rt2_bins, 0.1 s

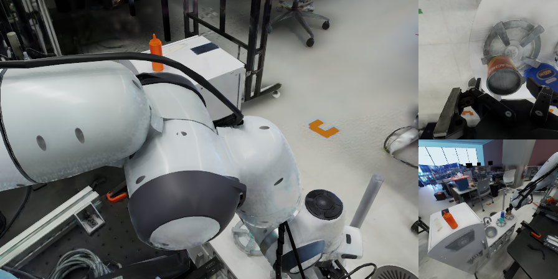R 657 -153 74, 23 1 -97, -1 100 0, 88. Camera 190 -365 924, 40 62 -67, 84 -54 0

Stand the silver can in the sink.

0 128 128 128 129 129 128 0
